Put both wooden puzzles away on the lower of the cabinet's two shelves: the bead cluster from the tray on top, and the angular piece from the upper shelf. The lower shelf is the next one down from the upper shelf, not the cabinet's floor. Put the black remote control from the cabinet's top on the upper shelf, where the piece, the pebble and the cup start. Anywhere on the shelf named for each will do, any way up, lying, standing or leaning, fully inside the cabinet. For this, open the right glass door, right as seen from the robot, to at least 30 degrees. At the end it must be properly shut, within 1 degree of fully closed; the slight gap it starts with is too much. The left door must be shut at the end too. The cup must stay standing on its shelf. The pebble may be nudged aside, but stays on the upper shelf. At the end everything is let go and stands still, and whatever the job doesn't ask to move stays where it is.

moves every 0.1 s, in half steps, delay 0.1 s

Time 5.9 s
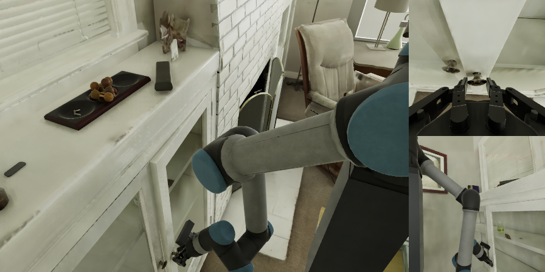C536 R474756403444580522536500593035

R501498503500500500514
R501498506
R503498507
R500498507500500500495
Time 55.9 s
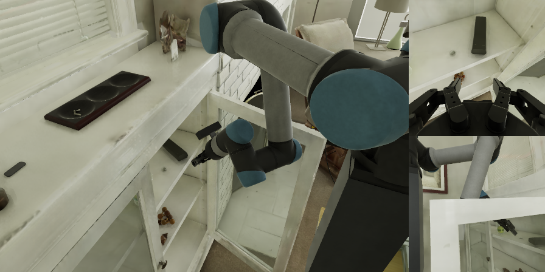C536 R503676449461581543574500567049

R623410455479486477487
R618390482477486476478
R613382498477488476489
R607372511478488474480
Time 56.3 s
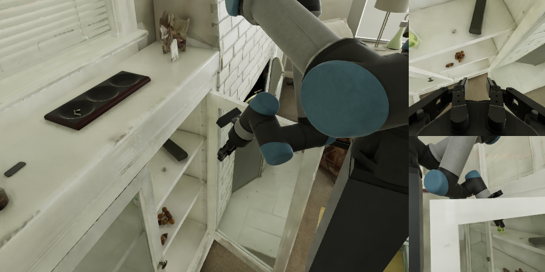C536 R523659443470591528567500574026

R606370512479488473491
R604370516481486474482
R606372515481488474491
R614388529480484476484
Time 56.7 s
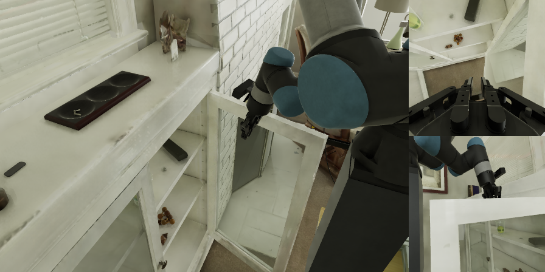C536 R538639444482597514560499580012

R623404545483482475493
R625442572487478480493
R625468586492478483500
R608504584495478490500
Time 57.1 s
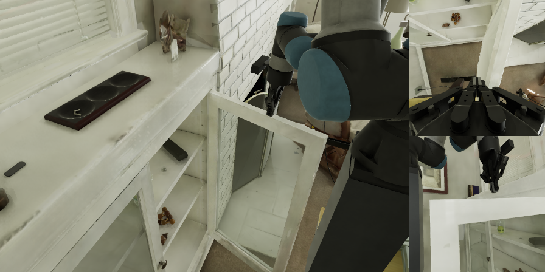C536 R561625454496600502548500588001

R589518568495480492500
R560550540498482496499
R544572521499484497499
R523570498501490498499
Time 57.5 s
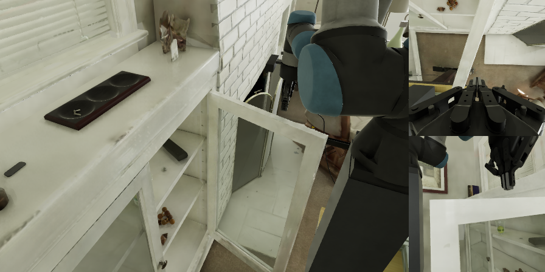C536 R571630463499600500537500593001

R511552490501494498499
R497522479
R489512472
R480500461
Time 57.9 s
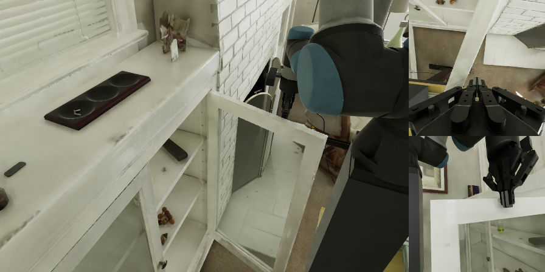C536 R572638461500600500533500594001

R477500457
R470500443
R465498435
R452498418
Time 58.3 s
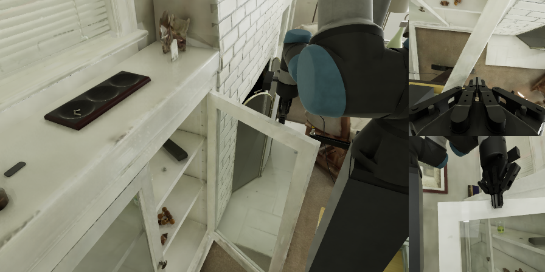C536 R566638452500600501533499594001

R443500407
R427500390
R420500383499500502499
R404500385500500507499
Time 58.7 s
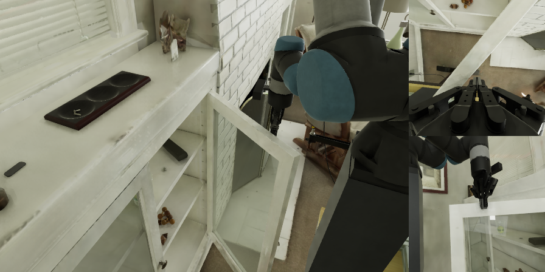C536 R556638437500600501533499594001

R396500394502500511499
R383500407505500518499
R380502413506500520499
R373506424507500526499
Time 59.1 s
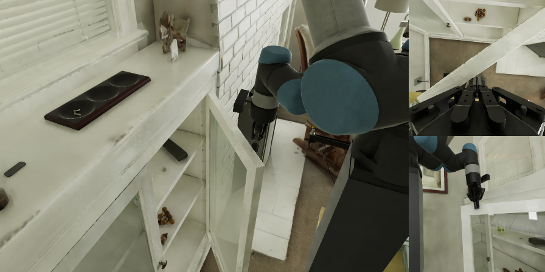C536 R534639417490599504533500594001

R370508429510500530499
R368508443512500534499
R372506455511502535499
R376504471511504535499
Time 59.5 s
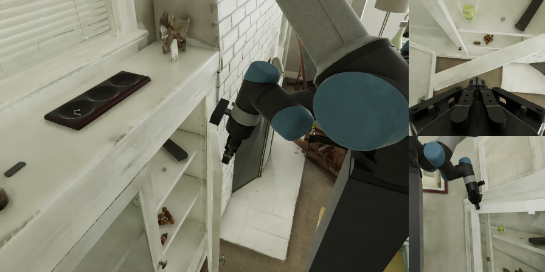C536 R510640407471595511533500594001

R379500478511506535499
R393500489511506531499
R406498495510506525499
R419498505509508520499
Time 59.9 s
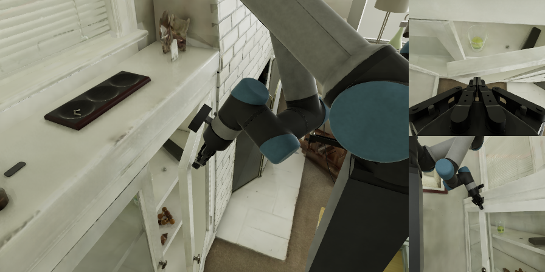C536 R492640404455588517536500593001

R420498506508508517499
R434500511506508513499
R441500510504504512499
R454498513502504508499
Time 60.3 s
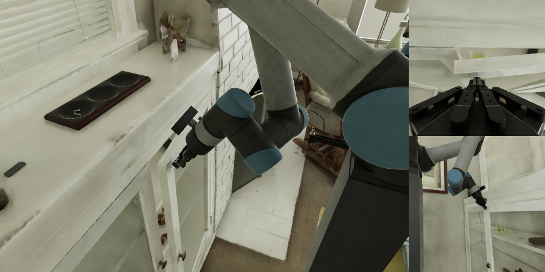C536 R478640406447581524540500591001

R458498514503502507499
R466498512
R472498511
R479498508
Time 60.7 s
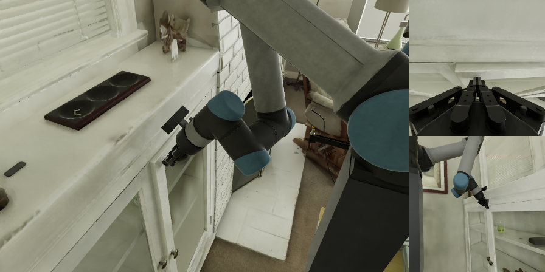C536 R471640407444579525541500591001

R480498509
R487496506
R492496505
R498494503
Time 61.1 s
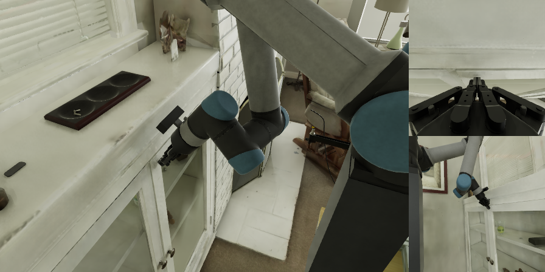C536 R469641408445579525541500591001

R498494503
R500494504
R501496503
hold
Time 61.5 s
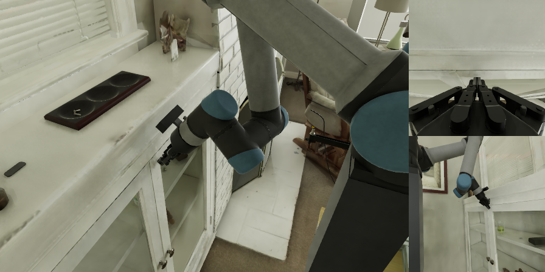C536 R469640408444579525541500591001

hold
hold
R519488493500500500529
R536476485500500500529
R554462478499500502540
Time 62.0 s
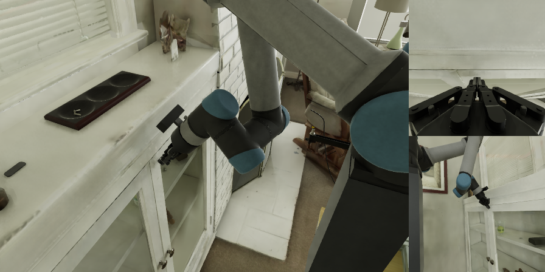C536 R471638407444579525541500591016

R561458479501500503540
R553464484500500500540
R540474490500500500540
R518486497500502500531
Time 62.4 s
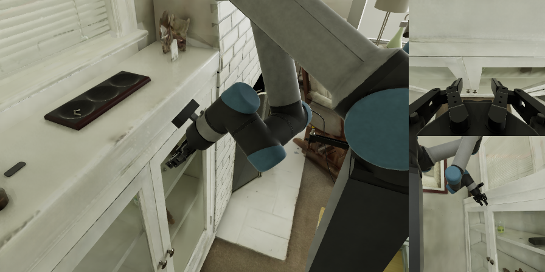C536 R479632403444579525540500592061

R511494502500502500518
R502502504500502500505
hold
hold
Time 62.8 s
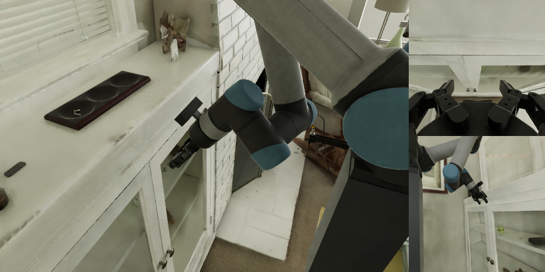C536 R481631402444579525541500591085

hold
hold
hold
hold
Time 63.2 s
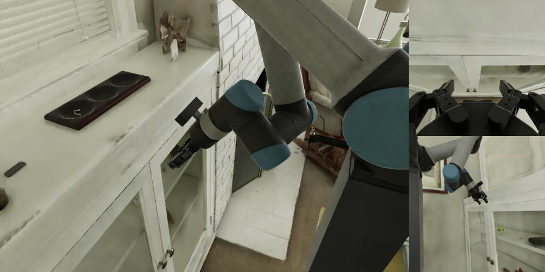C536 R481631403444579525541500591085

hold
hold
hold
hold
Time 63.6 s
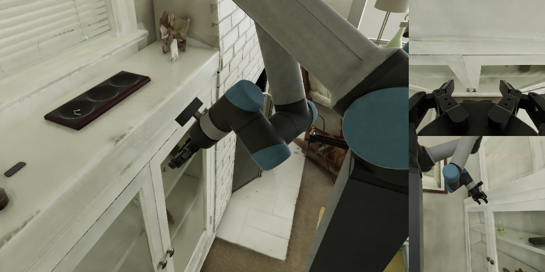C536 R481631403444579525541500591085

hold
hold
hold
hold
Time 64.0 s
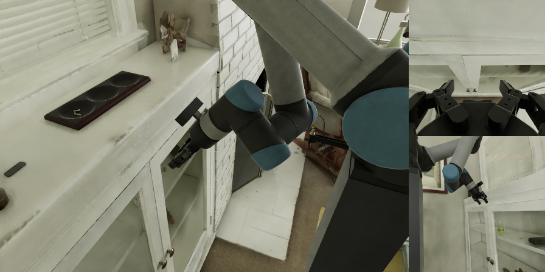C536 R481631403444579525541500591085

done
